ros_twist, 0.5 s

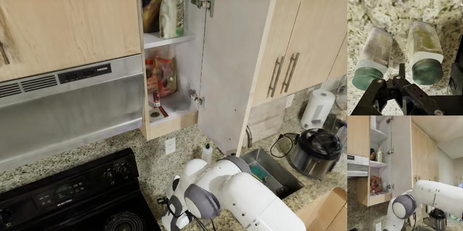R 671 127 110, 44 0 -90, 0 100 0, 68. Camera -60 385 1276, 74 -29 -61, -37 -93 0

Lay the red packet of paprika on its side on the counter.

twist: {linear: {x: -0.038, y: -0.008, z: 0.221}, angular: {x: 0.00, y: 0.01, z: 0.03}}
gripper: {position: 0.068}
